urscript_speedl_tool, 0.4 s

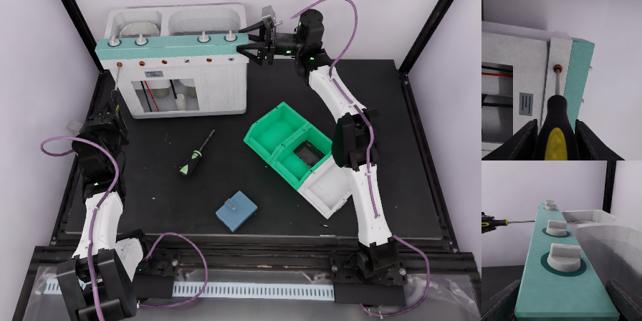R -1 643 716, -100 -3 8, 8 2 100, 57. L -333 680 523, -6 0 100, -11 -99 0, 26. Camera 955, -1 88 47, 100 1 0

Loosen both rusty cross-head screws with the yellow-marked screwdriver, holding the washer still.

speedl(in_tool([0.000, 0.000, 0.000, 0.00, 0.00, 0.00]), a=5) # right
rq_move(104) # right
speedl(in_tool([0.001, 0.000, 0.000, -0.01, 0.02, 0.03]), a=5) # left
rq_move(210) # left
